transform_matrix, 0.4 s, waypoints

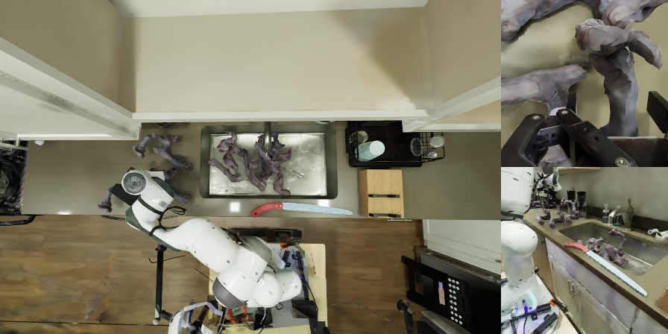R 433 605 158, 5 40 -91, 58 73 36, 70. Camera 420 54 1150, 9 6 -99, 5 -100 -6
matrix: -0.816 0.575 0.053 0.433 0.544 0.735 0.404 0.605 0.193 0.359 -0.913 0.158; gripper: 0.070

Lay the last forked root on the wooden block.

matrix: -0.819 0.571 0.056 0.436 0.541 0.735 0.408 0.605 0.191 0.364 -0.911 0.163
